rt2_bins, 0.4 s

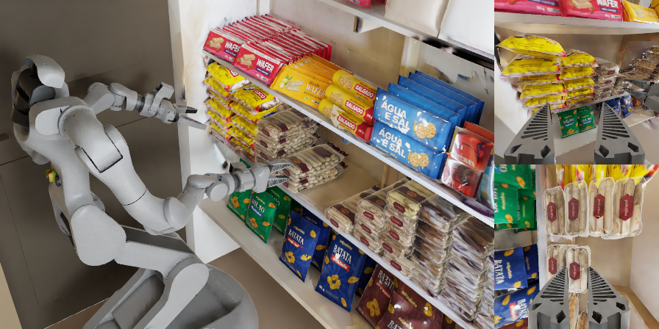R 484 -82 89, 98 3 -22, 22 1 98, 47. L 329 276 189, 86 -23 -45, -26 -96 0, 119. Base. Camera -624 -1432 1308, 47 68 -56, 82 -57 0

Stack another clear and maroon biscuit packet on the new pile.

0 128 131 129 129 127 129 167 128 128 128 128 128 128 2 128 128 128
